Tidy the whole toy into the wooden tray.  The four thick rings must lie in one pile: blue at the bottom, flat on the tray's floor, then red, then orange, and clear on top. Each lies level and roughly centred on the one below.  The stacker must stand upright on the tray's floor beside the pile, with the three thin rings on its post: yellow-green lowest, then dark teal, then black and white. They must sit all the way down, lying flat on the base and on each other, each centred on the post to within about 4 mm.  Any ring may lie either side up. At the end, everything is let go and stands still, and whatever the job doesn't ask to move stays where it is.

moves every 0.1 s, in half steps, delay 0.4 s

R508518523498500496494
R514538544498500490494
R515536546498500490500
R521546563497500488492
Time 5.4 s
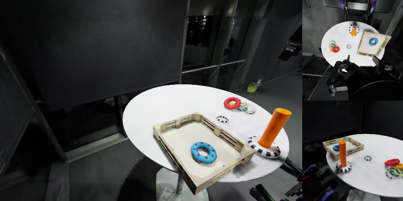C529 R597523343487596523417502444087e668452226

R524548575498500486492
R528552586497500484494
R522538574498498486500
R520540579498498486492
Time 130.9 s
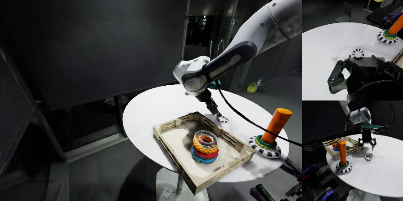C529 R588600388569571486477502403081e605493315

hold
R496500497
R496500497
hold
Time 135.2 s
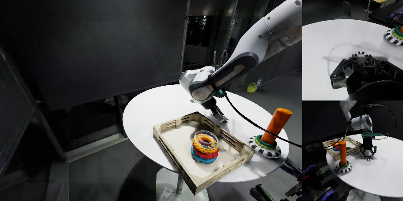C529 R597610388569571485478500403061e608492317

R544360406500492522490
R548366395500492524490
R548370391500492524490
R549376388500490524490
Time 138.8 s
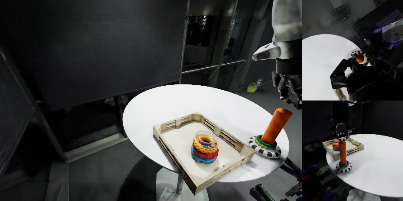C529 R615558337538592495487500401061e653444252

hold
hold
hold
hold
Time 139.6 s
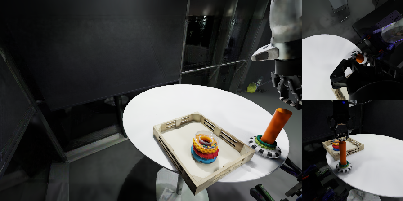C529 R615558337539592494487499401061e652444253

R502526499
R502536499499500503490
R502540499
R500542500
R496538502503500501490
R492532502504500498490
R488524503504500494490
R485520505504500489490
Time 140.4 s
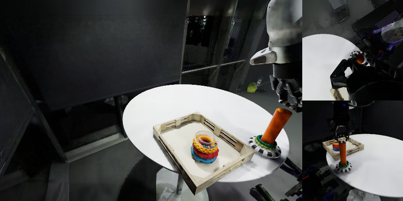C529 R615562337540591492487497401061e650444256

R486514509502500481490
R492510511503500474490
R496510511501500469490
R497510512502500468490
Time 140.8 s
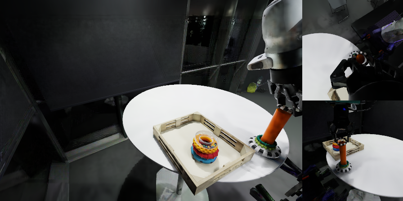C529 R614565336541591491487496401061e648444259

R497512512502500466490
R500512513502498466490
R502514513502498466490
R502516513502498468490
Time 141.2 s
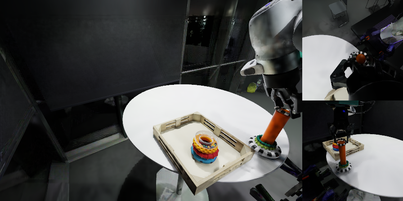C529 R613566336551585489486496401061e644445264

R502522513503498474490
R502528513504498480490
R502544514505498487490
R505556515506498490490
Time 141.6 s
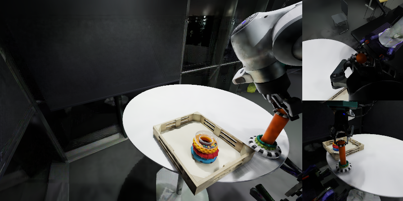C529 R613568336563576488486496401061e638447271

R505576515507498492490
R502592519507498497490
R501580517507498497490
R503586516508498498490
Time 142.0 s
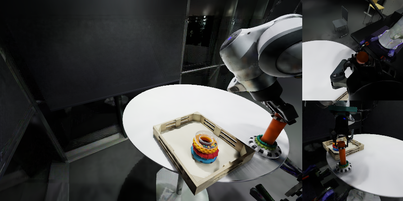C529 R613573336568572486485495401061e633449278

R503590516508498498490
R501576517509498500490
R504570514506498499490
R504564514507498501490
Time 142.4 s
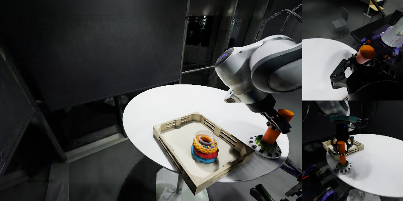C529 R614584336570570486485495401061e628453284

R502550514507498501490
R502538514509496500490
R502524514509496500490
R502514514509496500490
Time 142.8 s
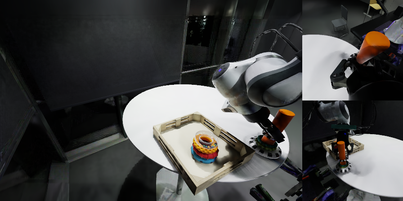C529 R614595336570570486485495401061e625456290

R502508514509496500490
R502506514509496500490
R502506514509496500516
R502506513509496500516
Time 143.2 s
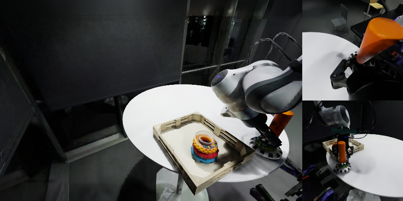C529 R614598335570570486485495401061e623458292

R502506510507498501516
R502506504504498500511
R504504498
R503502496
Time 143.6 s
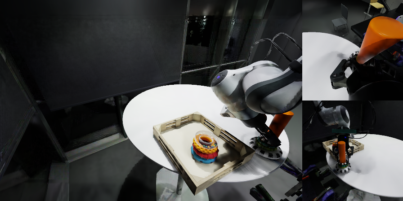C529 R614599337570570488485497401067e623458293

R502500495
R503500496
hold
hold
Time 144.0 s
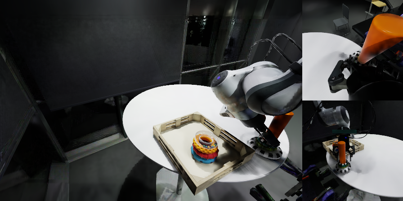C529 R614599338570571490486499401077e623458293

hold
hold
R500476500
R497456499
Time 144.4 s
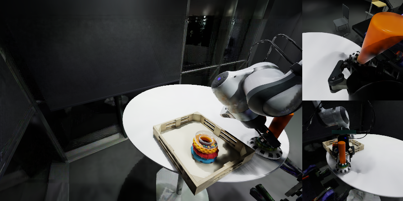C529 R614600337570571490486499401077e623458292

R499418498
R504382494
R506380488
R504392480
R502428477494500501500
R503458474494500501500
R501480475491502500500
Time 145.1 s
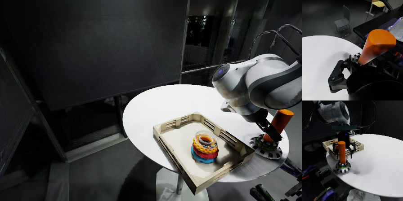C529 R614589340570571492486502401077e626455288

R501490475491502500500
R500492478491502500500
R500490480491502500500
R498490486493500499500
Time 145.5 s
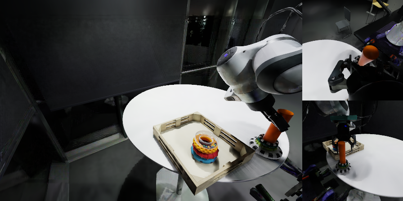C529 R615581339570571493487503401077e630451282

R498490492
R499492498
R498494501
R499498503
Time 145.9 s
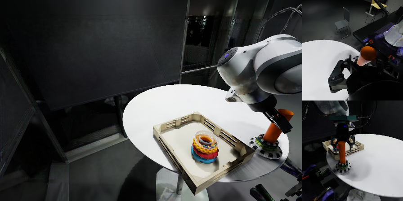C529 R615581337570571491486500401077e630451281

hold
R500502504
R500502504
hold
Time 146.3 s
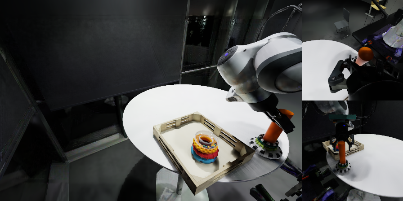C529 R615580336570570490487500401077e630451281

hold
R497502504
R496502502
hold
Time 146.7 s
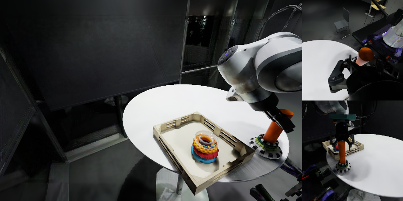C529 R615580336570571490486499401077e631451281

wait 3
R501502497
R501502493
R501502493
R501502493
R502502495
R502502495
R502502495
R502502495
R502502495500502500460
R502502495500502500460
R503502496500500500460
R502502499502500499460
R502500499503500501460
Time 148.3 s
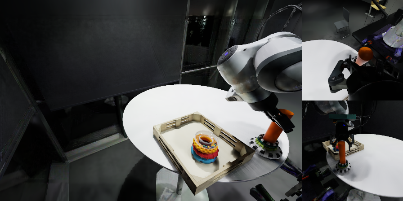C529 R614580336570571490486499401075e630451281

R500500500503500501460
R500500500503500501460
R500500500503500501460
R500500500503500501460
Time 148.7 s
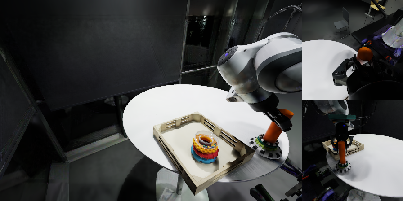C529 R615580336570570489486499401041e630451281

hold
hold
hold
hold
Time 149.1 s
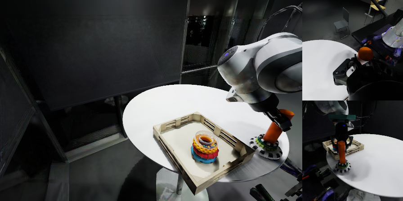C529 R615580336570570489486499401041e630451281

R499484503
R499468503
R482436513
R464408522500494500490
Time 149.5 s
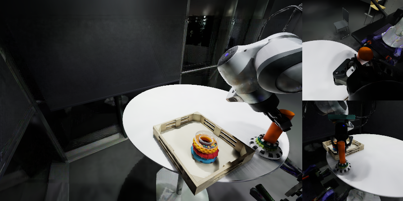C529 R615580335570570490486500401041e631450280

R443402529497492499490
R425408533495492498490
R415422536493492499490
R434448529490494498490
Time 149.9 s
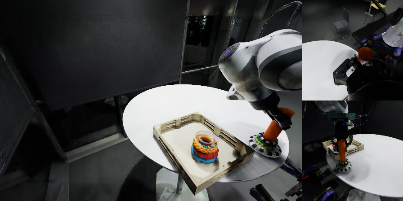C529 R614576337570571491486502401041e631450279

R430464533489494496490
R424474536489494496490
R411476542488494494490
R424482536488496494490
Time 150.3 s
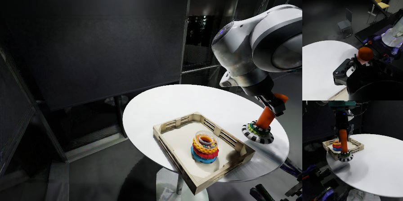C529 R604564341569572497490504401041e631449277

R419486539488496494490
R414492543488494494490
R405492547488494494490
R421494539490494494490
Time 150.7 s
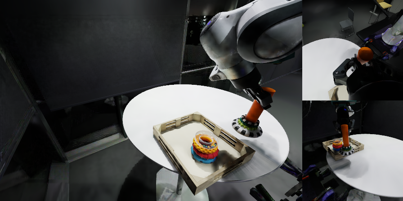C529 R595561344569572498493504400041e628451279

R418498541490494494490
R415502545492492493490
R406504549493492494490
R423502543492492493490
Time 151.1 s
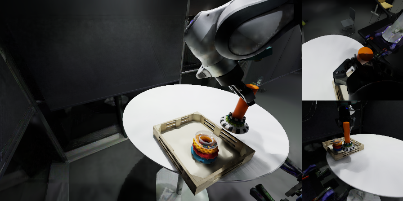C529 R583560349569573499495503400041e621456285

R425508542492494493490
R431510541494494492490
R435510540494494492490
R440510537494494492490
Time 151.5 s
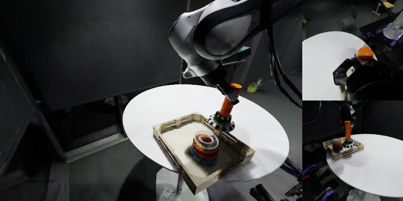C529 R571560353568573501498502400041e614462290

R448508531495494494490
R460506528495494494490
R468504526495496494490
R474502524495496494490
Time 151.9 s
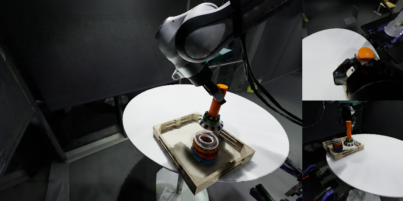C529 R562562356569573502500502400041e607468293

R477502522495496494490
R479502521495496494490
R478502519494496492490
R480502518494496492490
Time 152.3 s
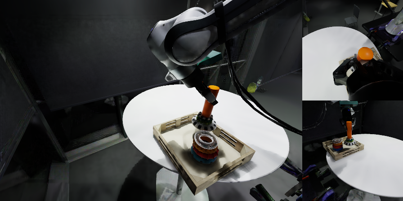C529 R557564358569573502501502400041e603472295

R484502518495496494490
R490500516495496494490
R496498515495496494490
R498496514495496494490
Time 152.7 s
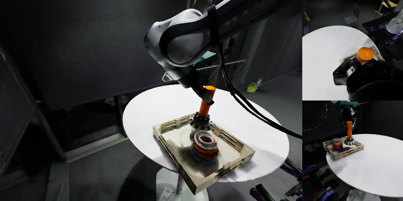C529 R555564359569573503502502400041e602475296

R500496513495496494490
R500496513495496494490
R497498512496498495490
R494498512
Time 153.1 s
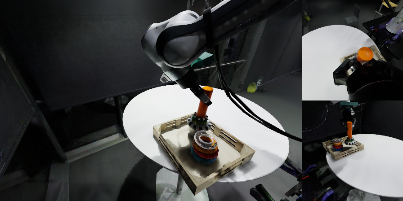C529 R553565359569573503502502400041e600477297

R494496510
R494496505
R496496502
hold
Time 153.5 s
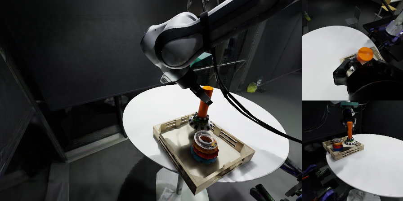C529 R554565360571571502503499400041e599478298

hold
R504500498
R504500498
R504500498
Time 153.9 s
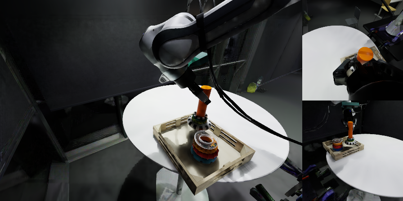C529 R553565361571571502503499400041e598480298

R504500498
R504500498
R504500498
R504500498
R504512500
R504526500
R503546501
R498564505
R496570506
R496570506503502501490
R495560504
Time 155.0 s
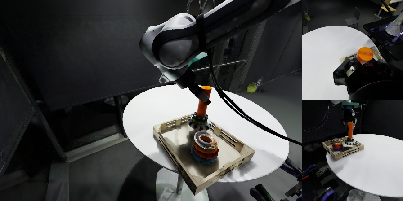C529 R553566361571570501504498400041e598481299

R495550503
R495536503
R495526503506500504490
R495518503506500504490
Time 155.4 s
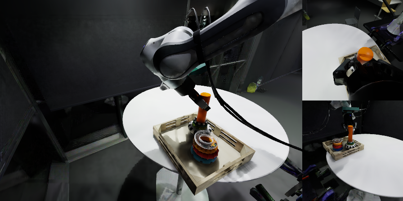C529 R554575361572569501504497400041e597483300

R495512504506500504490
R495510504
R495510503
R495510503504502503540
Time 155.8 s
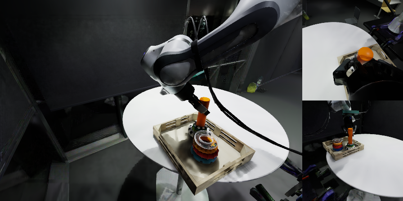C529 R554578361572569501504497400041e596485300

R496508502504502503540
R498504501503500501540
R498504501501500502540
R500502500500500500530
